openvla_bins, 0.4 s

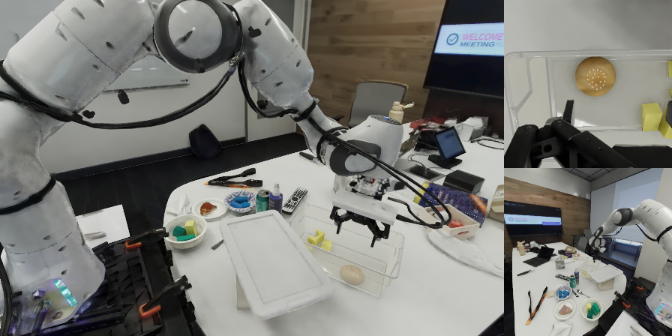R 287 200 729, -3 90 44, -84 -26 48, 88. Camera 655, 0 -90 -45

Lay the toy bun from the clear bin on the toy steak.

131 162 144 128 128 128 254
